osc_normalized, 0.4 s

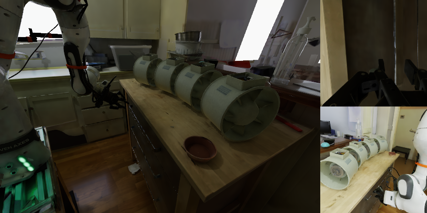R 504 154 -86, 73 -42 -54, -51 20 -84, 38. Camera 141 -597 321, 60 66 -45, 75 -66 3

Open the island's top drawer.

[0.025, -0.017, -0.019, 0.001, 0.003, 0.006, 0.16]
